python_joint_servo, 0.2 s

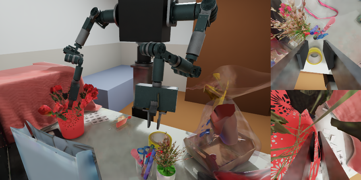R joints -62 73 44 -88 12 91 82, 529 -246 142, 29 -17 -94, -64 -77 -6, 5. L joints -112 -97 110 -90 1 107 -33, 579 323 229, 11 1 -99, 22 -98 1, 28. Torso joints 308. Base. Head 0 58. Camera 1079 535 569, -81 -48 -34, -51 86 0
right.servo_j([-1.083, 1.281, 0.772, -1.530, 0.216, 1.582, 1.432])
right.gripper.move(0.005)
left.servo_j([-1.947, -1.685, 1.920, -1.576, 0.020, 1.871, -0.578])
left.gripper.move(0.028)
torso.move(0.308)
base.move(0.000, 0.000, 0.000)
head.move(0.000, 1.012)

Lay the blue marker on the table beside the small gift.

right.gripper.move(0.000)
left.servo_j([-2.028, -1.639, 1.898, -1.426, -0.120, 1.833, -0.457])
base.move(0.000, 0.000, -0.001)
head.move(0.000, 1.011)
